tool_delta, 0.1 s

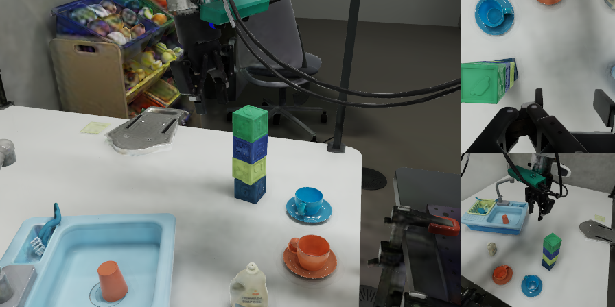R -33 308 713, 16 98 -13, -61 0 -79, 58. Camera 569, 0 50 87, 100 0 0

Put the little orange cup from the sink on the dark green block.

R512543501500496503499
